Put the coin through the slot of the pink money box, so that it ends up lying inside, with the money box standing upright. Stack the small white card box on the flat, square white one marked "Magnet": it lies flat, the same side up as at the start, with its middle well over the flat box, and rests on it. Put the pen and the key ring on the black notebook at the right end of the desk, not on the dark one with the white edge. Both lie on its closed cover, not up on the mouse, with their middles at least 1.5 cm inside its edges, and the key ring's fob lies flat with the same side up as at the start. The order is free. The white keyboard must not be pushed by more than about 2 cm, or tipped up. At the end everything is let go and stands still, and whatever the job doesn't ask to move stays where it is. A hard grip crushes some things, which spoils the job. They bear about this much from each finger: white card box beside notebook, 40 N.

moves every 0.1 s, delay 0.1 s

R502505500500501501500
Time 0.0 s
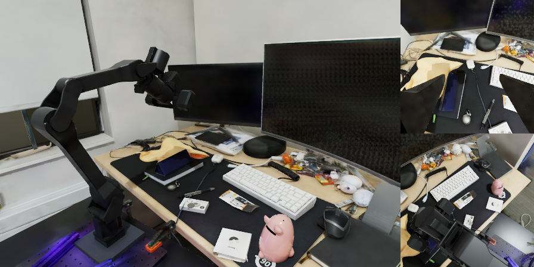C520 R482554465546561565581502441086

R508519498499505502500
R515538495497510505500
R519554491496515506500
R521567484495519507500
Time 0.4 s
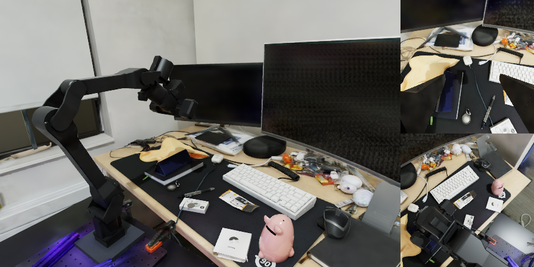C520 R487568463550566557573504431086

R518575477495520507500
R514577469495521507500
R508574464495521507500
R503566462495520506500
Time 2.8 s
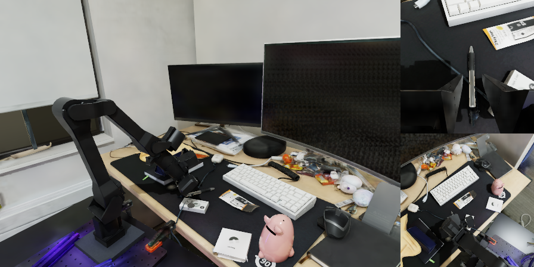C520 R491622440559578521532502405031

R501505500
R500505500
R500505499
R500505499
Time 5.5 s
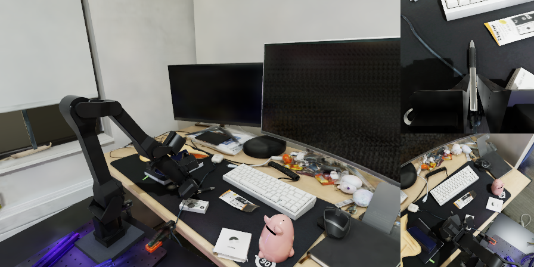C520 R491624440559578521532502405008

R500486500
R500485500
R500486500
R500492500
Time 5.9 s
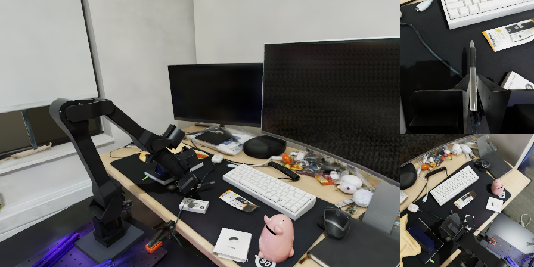C520 R491618440559578521532502405008

R500497500
hold
hold
hold
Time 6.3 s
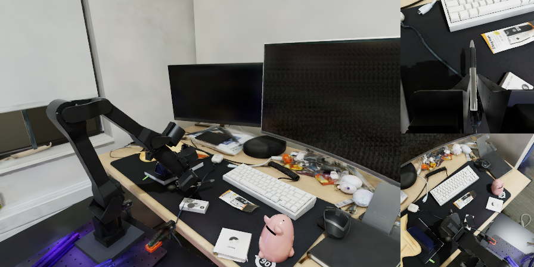C520 R491617440559578521532502405008

hold
R503499501
R509497501500502500500
R519493501499503500500
R529490500500504501500
R538489498500505501500
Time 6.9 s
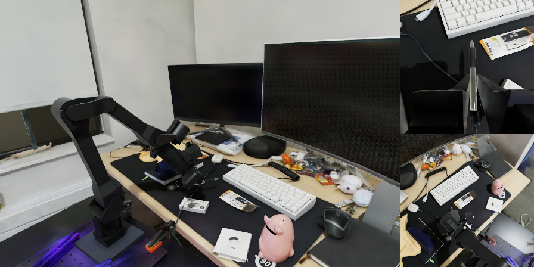C520 R498615441560578519528502404008

R547487496500506500500
R556487491499508500500
R563488485499508501500
R567489477500508501500
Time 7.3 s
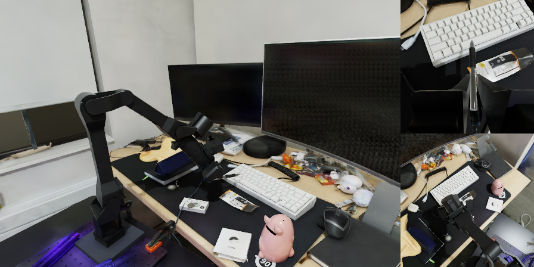C520 R520610438561579512518502402008

R570492468500509500500
R571494460500510500500
R570496451499510500500
R566500444500509500500
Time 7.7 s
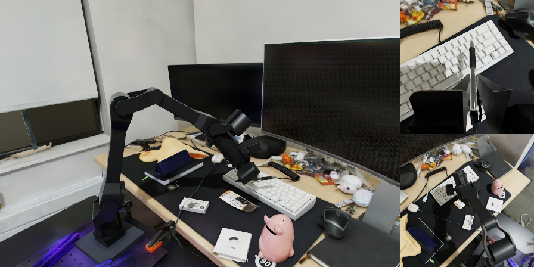C520 R548607423562579504505502400008

R560502438500509500500
R553505433500508500500
R545506432500508500500
R537508432499508500500
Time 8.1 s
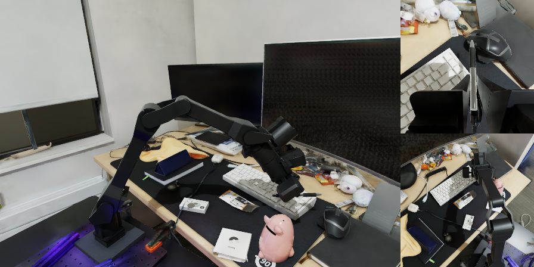C520 R571609396562578497493502400008

R529509437499507500500
R522508443500505499500
R515507453500504499500
R509507465500503500500
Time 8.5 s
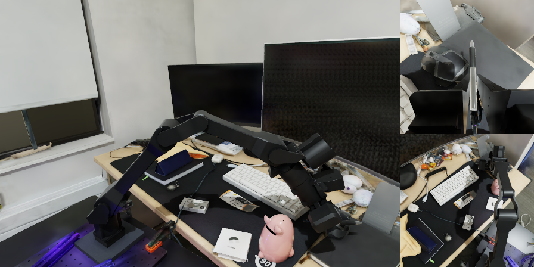C520 R580612373562578492484502401008

R505505481
R502503493
R500501498
hold
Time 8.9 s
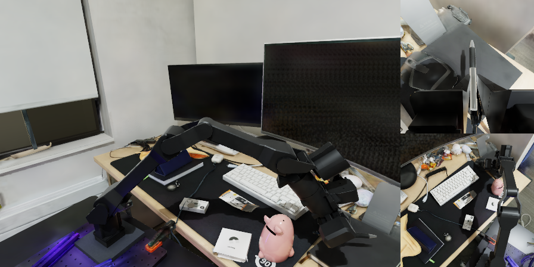C520 R581613368562578491483502401008

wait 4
R501510501
R501526500
R500532500
R499520500
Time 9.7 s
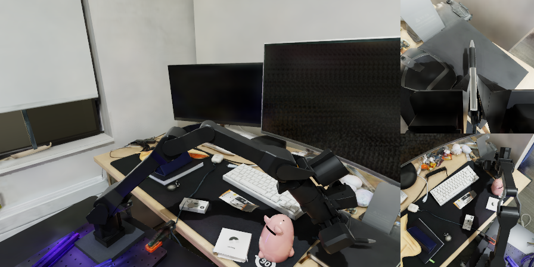C520 R581621368562578491483502401008

R500505500
hold
hold
hold
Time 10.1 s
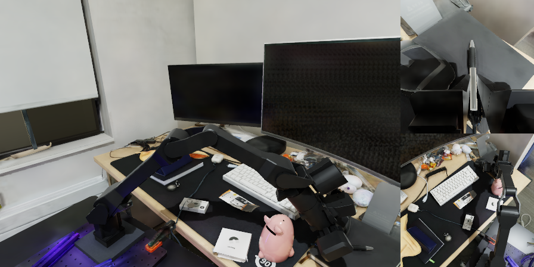C520 R581622368562578491483502401008

R500500500500501500540
R500500500500501500540
R500499499500501500531
R500499500500500500509
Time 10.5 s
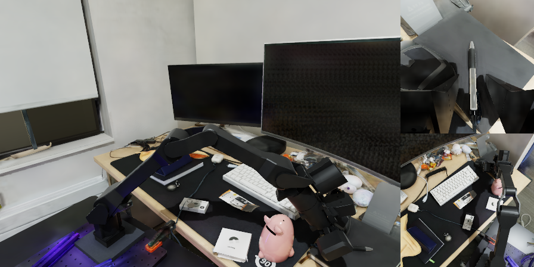C520 R581622369562578491483502401052

R500494500
R500488501
R500485500
R499485499
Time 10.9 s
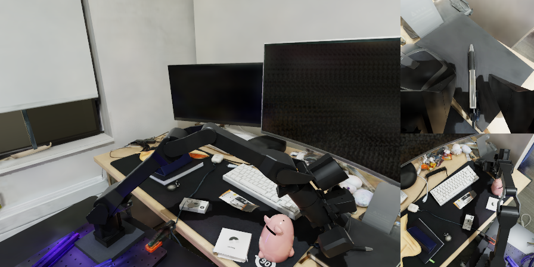C520 R581618369562578491483502401051

R500485499
R500486501
R500492500
R500497500
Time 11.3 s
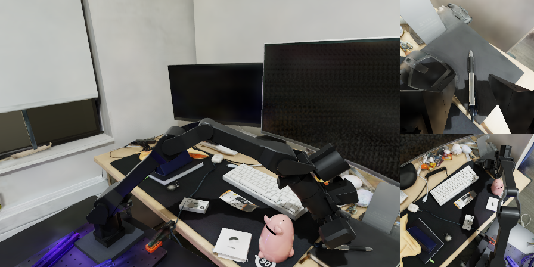C520 R582613368562578491483502402051

hold
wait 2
R499500504
R497497514500498500500
R494495528500495500500
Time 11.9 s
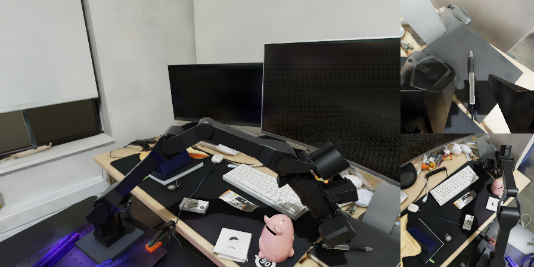C520 R581613370562578491484502401051

R490492542500492500500
R484490554500490500500
R477489563500488500500
R470489570500486500500
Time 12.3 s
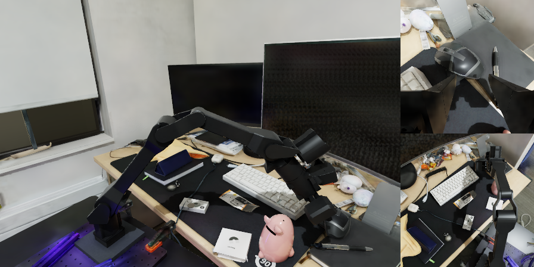C520 R575609390563578499497502400051

R462489574500485501500
R452491575500484501500
R443493574500483501500
R435495570500482500500
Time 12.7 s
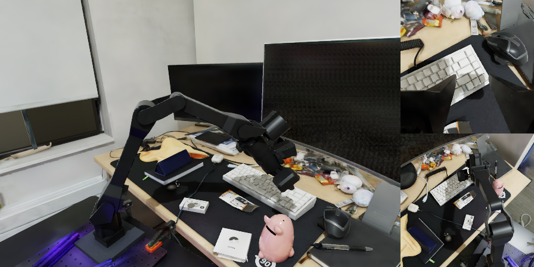C520 R557604420560579513520502402051

R428498564500481500500
R422502557500481500500
R420504548500481500500
R418508539500481501500
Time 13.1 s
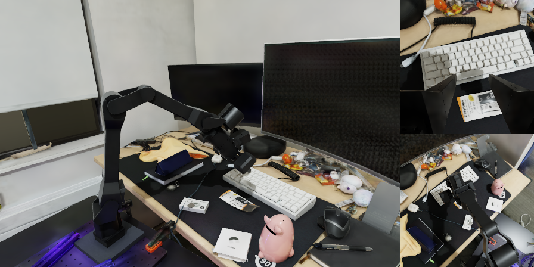C520 R526604444555578529545502411051

R419511528499481501500
R422515520499482501500
R427517512500483500500
R434518506500484500500
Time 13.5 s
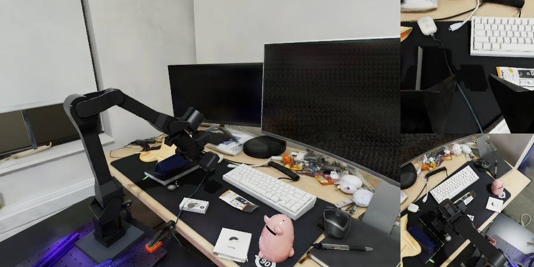C520 R495609452545579541566502425051

R441518501500486500500
R449518497500487500500
R458517495500489500500
R468514494499492500500
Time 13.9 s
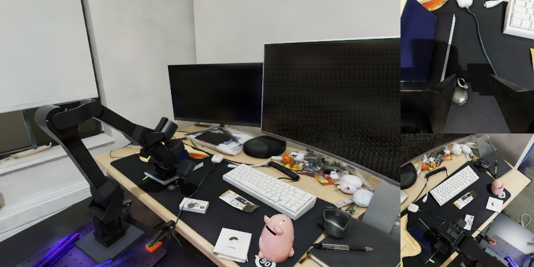C520 R474615451537579549579502438051

R477510495499494500500
R487506497500496500500
R494503498
hold
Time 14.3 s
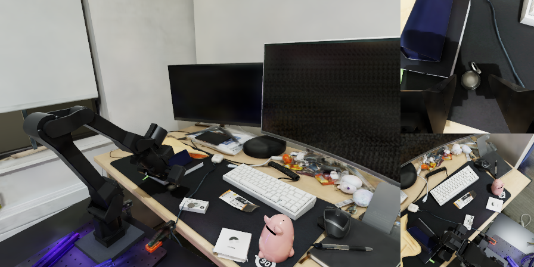C520 R468618450534579551582501443051

hold
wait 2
R501506501500499501500
R501517503500494501500
R500524503500490500500
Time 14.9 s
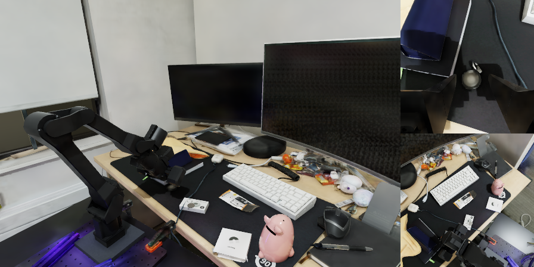C520 R468621450532579552584502445051

R499521502500491499500
R499510501500496500500
R500503500
hold
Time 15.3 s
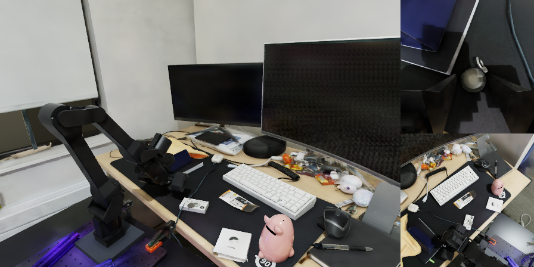C520 R468626451528579554588502452051

hold
hold
hold
R500499501500500500495
R500499501500500499495
